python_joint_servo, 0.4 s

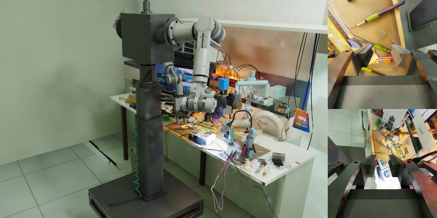R joints 69 -88 -102 -111 30 48 -69, 297 -123 228, 39 59 -71, 92 -15 37, 29. L joints 32 85 22 -74 -59 45 5, 406 101 56, -1 -12 -99, -95 31 -3, 43. Torso joints 176. Base. Camera -893 -1448 907, 55 76 -34, 81 -59 0
right.servo_j([1.206, -1.539, -1.787, -1.946, 0.520, 0.835, -1.207])
right.gripper.move(0.029)
left.servo_j([0.564, 1.485, 0.379, -1.287, -1.021, 0.792, 0.092])
left.gripper.move(0.043)
torso.move(0.176)
base.move(0.000, 0.000, 0.000)

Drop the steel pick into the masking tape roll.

right.gripper.move(0.030)
left.servo_j([0.521, 1.679, 0.459, -1.054, -1.226, 0.842, 0.287])
left.gripper.move(0.044)
